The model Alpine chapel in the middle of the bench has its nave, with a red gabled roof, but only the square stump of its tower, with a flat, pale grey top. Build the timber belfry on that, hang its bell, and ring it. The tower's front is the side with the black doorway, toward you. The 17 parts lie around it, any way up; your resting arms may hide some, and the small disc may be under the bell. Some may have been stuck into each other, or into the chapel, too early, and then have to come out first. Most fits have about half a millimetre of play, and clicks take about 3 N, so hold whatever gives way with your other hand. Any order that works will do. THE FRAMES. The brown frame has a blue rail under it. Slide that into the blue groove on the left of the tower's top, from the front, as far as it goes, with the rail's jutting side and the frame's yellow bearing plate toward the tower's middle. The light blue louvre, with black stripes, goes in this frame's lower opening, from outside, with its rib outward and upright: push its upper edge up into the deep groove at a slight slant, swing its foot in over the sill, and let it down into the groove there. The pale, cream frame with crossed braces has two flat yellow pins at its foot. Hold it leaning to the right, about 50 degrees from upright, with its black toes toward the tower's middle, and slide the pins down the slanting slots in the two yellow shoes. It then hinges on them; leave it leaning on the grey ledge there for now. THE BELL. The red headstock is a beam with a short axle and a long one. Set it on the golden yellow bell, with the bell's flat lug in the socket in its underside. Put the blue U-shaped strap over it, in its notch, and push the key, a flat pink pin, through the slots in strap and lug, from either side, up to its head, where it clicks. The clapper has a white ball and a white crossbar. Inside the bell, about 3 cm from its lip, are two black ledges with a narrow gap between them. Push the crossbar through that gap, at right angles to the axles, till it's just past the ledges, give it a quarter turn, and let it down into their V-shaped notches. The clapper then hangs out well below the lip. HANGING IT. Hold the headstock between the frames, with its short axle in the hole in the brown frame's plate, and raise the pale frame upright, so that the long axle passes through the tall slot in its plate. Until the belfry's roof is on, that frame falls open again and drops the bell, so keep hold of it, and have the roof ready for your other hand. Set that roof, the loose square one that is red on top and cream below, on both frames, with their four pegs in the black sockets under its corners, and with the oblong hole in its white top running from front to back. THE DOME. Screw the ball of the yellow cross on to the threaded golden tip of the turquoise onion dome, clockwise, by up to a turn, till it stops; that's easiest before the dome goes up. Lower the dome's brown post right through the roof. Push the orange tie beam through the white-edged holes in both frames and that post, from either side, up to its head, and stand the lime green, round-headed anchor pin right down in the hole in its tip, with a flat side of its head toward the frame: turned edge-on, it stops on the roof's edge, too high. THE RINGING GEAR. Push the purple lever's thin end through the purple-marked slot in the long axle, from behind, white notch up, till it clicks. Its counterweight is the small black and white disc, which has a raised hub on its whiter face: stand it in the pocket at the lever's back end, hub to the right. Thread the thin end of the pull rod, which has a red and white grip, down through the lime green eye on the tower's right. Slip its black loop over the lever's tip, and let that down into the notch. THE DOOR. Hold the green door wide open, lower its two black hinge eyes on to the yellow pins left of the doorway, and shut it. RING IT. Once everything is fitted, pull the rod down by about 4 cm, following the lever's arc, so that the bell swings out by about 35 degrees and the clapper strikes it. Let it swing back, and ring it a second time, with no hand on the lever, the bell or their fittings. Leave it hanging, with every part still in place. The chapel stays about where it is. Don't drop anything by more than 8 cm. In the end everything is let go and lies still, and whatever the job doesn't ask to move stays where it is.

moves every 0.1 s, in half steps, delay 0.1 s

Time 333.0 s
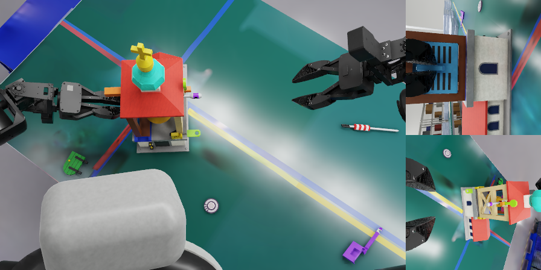C572 R548705340429570506509500600043e598651251 L451738344593536502497500600008e356662288

L504502499500498490493
L506502501500500488493
L504502501500500488493
L504502501502500487493
L502500500501500494493
